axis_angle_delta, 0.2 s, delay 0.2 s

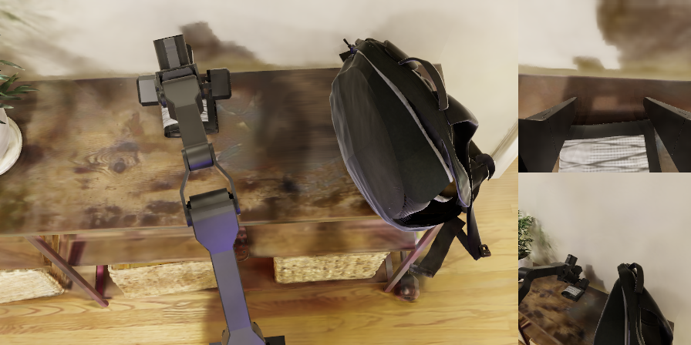R 607 79 346, 58 -1 -81, 0 -100 1, 79. Camera -124 -3 1530, 40 -4 -92, -10 -100 0

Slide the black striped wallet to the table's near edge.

position: 0.2 0.0 -0.7; rotation: 0.19 -0.77 -0.62 0.1; gripper: 7.8
